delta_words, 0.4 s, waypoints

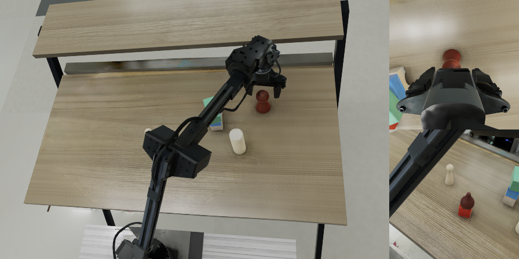R 17 678 395, 1 100 -1, 97 -1 -23, 50. Camera 766, -19 89 41, 98 21 0

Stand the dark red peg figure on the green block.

R right 1 down 9 near 1 tipaway 0 open 1
